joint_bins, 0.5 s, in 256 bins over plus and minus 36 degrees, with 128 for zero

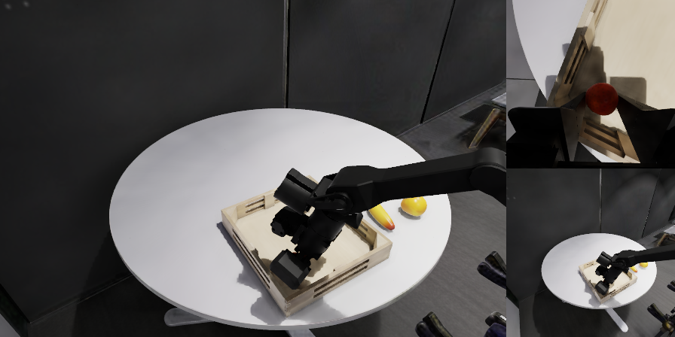R joints 23 155 125 -40 -3 7, 530 239 46, 29 18 -94, 29 -95 -9, 38. Camera 215 545 600, 68 -46 -57, -58 -81 -4

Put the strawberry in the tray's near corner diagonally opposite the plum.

129 135 128 135 130 130 162
